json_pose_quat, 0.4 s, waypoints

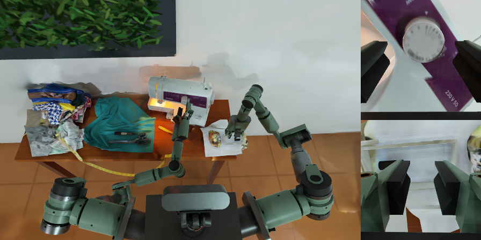R 419 -283 116, -1 0 -100, 7 100 0, 23. L 537 -14 253, 98 -19 0, -11 -59 80, 59. Camera -100 42 1231, 49 -3 -87, -4 -100 1
{"right": {"position": [0.419, -0.283, 0.116], "rotation": [0.004, -0.033, -0.999, 0.002], "gripper": 0.023}, "left": {"position": [0.537, -0.014, 0.253], "rotation": [0.374, 0.659, 0.254, 0.601], "gripper": 0.059}}

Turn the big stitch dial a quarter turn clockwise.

{"right": {"position": [0.420, -0.309, 0.154], "rotation": [0.001, -0.037, -0.999, 0.002], "gripper": 0.024}, "left": {"position": [0.555, -0.017, 0.254], "rotation": [0.375, 0.659, 0.253, 0.601], "gripper": 0.033}}
